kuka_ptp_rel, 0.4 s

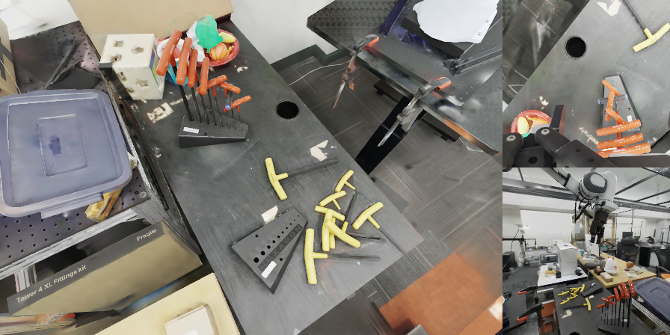R joints -24 7 6 -108 -3 102 43, 500 -174 506, -23 5 -97, 86 48 -18, 89. Camera 808 145 706, -30 -33 -89, -74 67 0

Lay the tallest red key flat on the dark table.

PTP_REL {A1 -9.25, A2 11.74, A3 5.66, A4 8.71, A5 -0.74, A6 4.02, A7 21.71}
